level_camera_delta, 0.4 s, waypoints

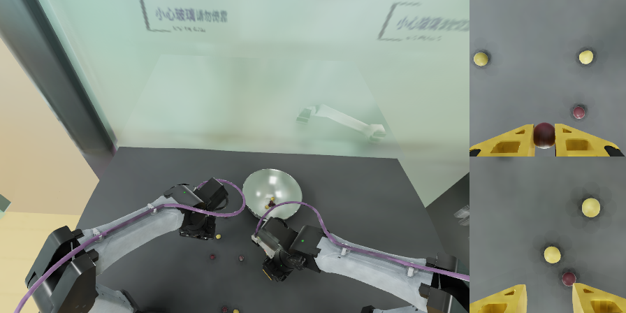R 128 757 228, -15 98 13, 74 3 67, 24. L -92 717 316, 1 98 20, 99 2 -15, 8. Camera 826, 1 76 65, 100 -2 0

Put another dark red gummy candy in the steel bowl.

R501516502502502498501 L501491500499501497495
